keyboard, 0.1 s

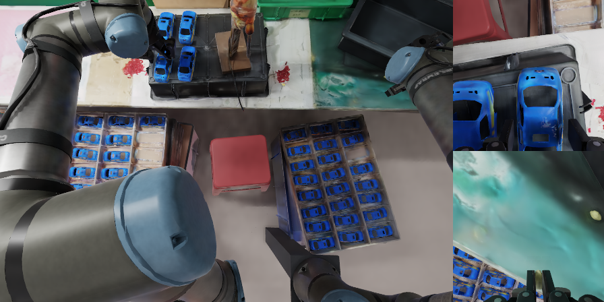R 559 690 333, 0 100 4, 88 -2 48, 10. L -225 617 414, 0 100 0, -99 0 12, 56. Camera 758, -2 98 18, 100 2 0

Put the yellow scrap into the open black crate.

R> d9 r21 w16 i2 e7 x10 L> a4 r14 s3
